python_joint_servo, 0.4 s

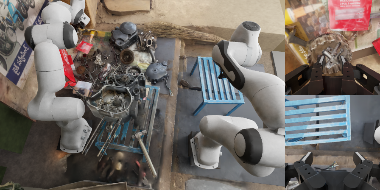R joints 1 -40 0 -153 1 112 45, 333 -391 318, 0 1 -100, -100 -1 0, 85. L joints 7 43 3 -88 25 132 54, 699 573 92, 0 35 -94, -96 27 10, 30. Camera -282 -17 1219, 42 3 -91, 11 -99 2
right.servo_j([0.017, -0.697, 0.007, -2.666, 0.013, 1.963, 0.790])
right.gripper.move(0.085)
left.servo_j([0.124, 0.758, 0.045, -1.537, 0.434, 2.301, 0.942])
left.gripper.move(0.030)

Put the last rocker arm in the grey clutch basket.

left.servo_j([0.124, 0.774, 0.048, -1.536, 0.434, 2.316, 0.939])
left.gripper.move(0.000)
